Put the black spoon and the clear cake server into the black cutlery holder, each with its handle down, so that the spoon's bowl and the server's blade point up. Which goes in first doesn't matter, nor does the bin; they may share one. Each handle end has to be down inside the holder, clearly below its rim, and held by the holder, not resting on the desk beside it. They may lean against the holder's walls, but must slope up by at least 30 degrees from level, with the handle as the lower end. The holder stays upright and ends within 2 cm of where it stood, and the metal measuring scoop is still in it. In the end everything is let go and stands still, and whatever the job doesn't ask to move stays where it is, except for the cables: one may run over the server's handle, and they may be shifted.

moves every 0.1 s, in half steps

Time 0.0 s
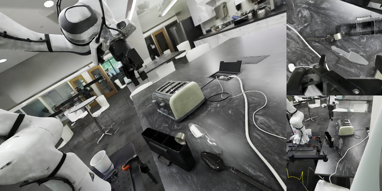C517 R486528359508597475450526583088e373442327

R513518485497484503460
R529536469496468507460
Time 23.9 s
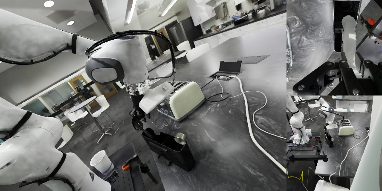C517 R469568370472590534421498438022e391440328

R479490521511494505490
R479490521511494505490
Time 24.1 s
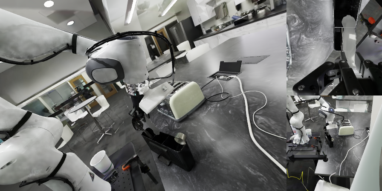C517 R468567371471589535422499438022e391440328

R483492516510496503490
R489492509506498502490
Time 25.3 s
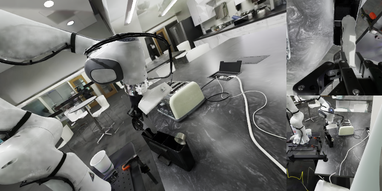C517 R466566373469587537423500436022e390440327

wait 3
R511528493
R519556485
R525574481
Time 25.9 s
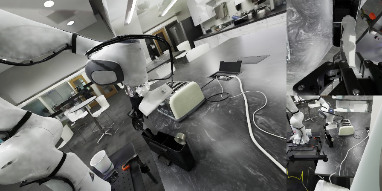C517 R467568372469587538422500437022e392440328

R529594480
R532606479
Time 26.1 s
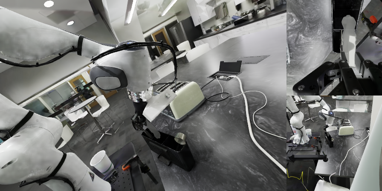C517 R468574370469587538422500437022e397440329

R529598482
R528592484
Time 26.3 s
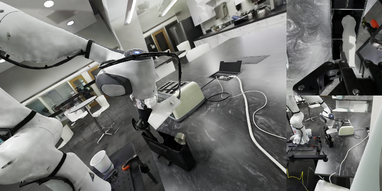C517 R468580369469587538422499437022e403441331

R529586486
R530568491
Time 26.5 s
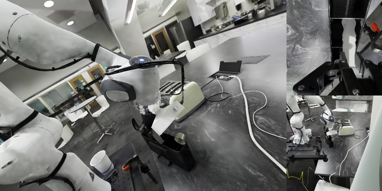C517 R469585368469587538422499437022e407442332

R530552493
R526536496
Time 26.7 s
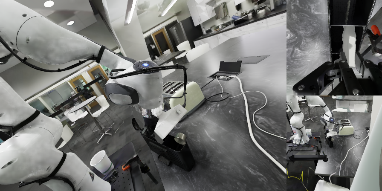C517 R469588367468587538422499437022e411443334

R524524497
R521518498499498496523
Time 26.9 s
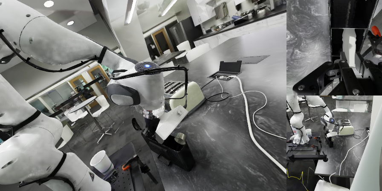C517 R469589367468587538422499437022e412443334

R521516498499498496523
R520516498499498496523
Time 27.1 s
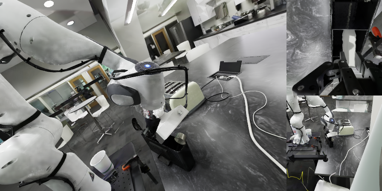C517 R470590367469587538422499437027e412443334

R517514499501498498521
R521478486500498500512
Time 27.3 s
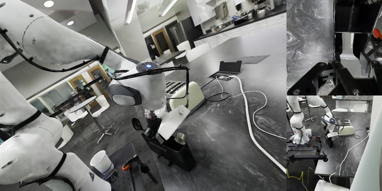C517 R472590367469588538422500437043e413444334

R527438473
R531400461500500500540
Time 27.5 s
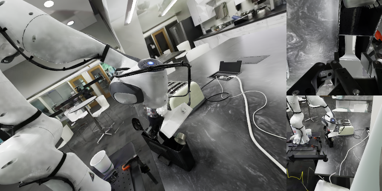C517 R475588365470588537423501436046e413443334

R524374455499500502540
R516356457499502504540
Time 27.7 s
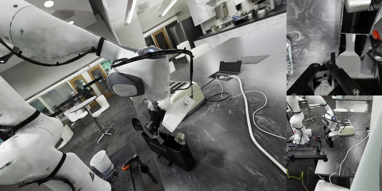C517 R479580363471588538423502436060e409442332

R508352461498502506532
R496390472496502505523
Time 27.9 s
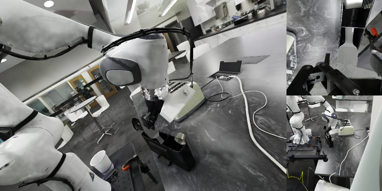C517 R481570361471587539423503436078e404441329

R488432479494502505515
R478468485494502506506
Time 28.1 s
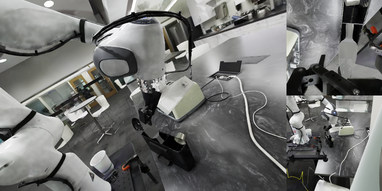C517 R482565360472588539423504436088e401441328

R474488488493502508500
R474492488493502508500
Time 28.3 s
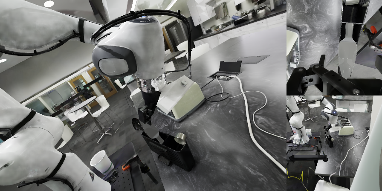C517 R482565360471588539423503436088e401441328

R476492488493502508500
R480492490496500505500
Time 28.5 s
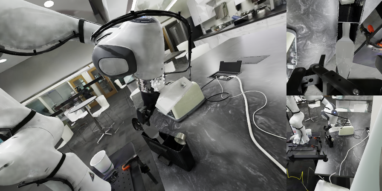C517 R480565359470587538423501436088e401441328

R487490494
R492492498
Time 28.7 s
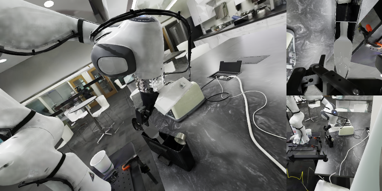C517 R480565358469587537423500436088e400441328

R496494501
R496498501
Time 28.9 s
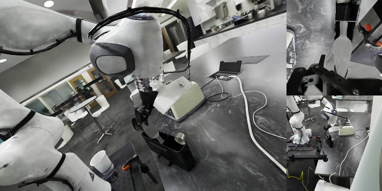C517 R479564358469587537423500436088e399441328

R497502501
R497502501
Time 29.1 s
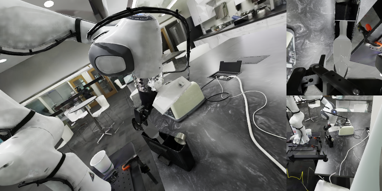C517 R479564358469587537423500436088e399441328

hold
hold
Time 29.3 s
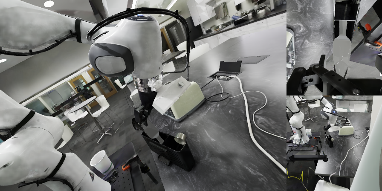C517 R479564358469587537423500436088e399441328

hold
hold
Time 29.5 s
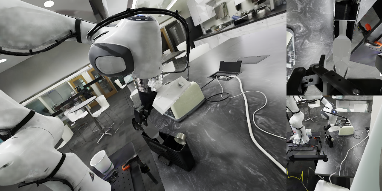C517 R479564358469587537423500436088e399441328

hold
hold
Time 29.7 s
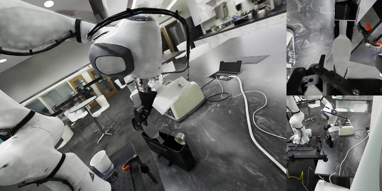C517 R479564358469587537423500436088e399441328

hold
hold
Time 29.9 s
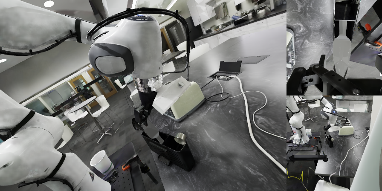C517 R479564358469587537423500436088e399441328

hold
hold
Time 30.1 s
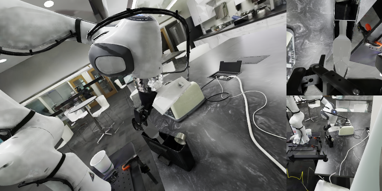C517 R479564358469587537423500436088e399441328

hold
hold
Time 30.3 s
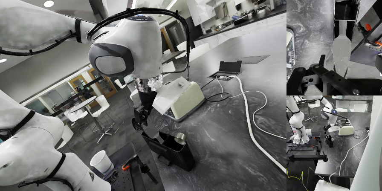C517 R479564358469587537423500436088e399441328

done
